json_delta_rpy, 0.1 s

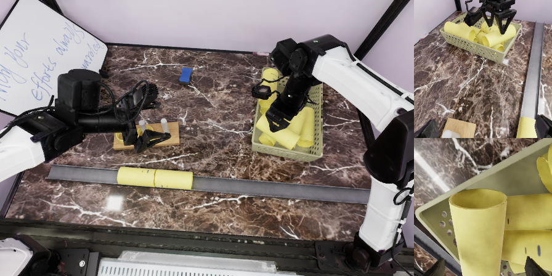R 363 -231 121, -9 4 -99, 75 -66 -10, 73. L 309 102 219, 27 -84 -47, -95 -31 1, 90. Camera 0 5 724, 45 -3 -89, -2 -100 2

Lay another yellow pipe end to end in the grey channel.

{"right": {"position": {"x": -0.5, "y": 0.3, "z": -3.2}, "grip": 0.80}, "left": {"grip": 0.98}}
